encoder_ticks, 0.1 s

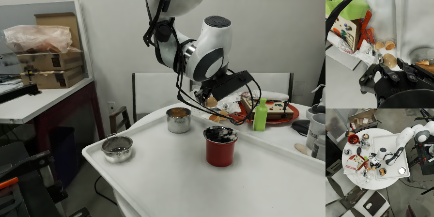R joints -20 71 30 -80 -18 168 -75, 790 106 96, 39 35 -86, -91 28 -30, 50. Camera 158 -363 403, 59 70 -39, 75 -66 -6
1817,2854,2389,1134,1848,3956,1191,50

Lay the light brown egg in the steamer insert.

1841,2719,2329,962,1863,3994,1304,10
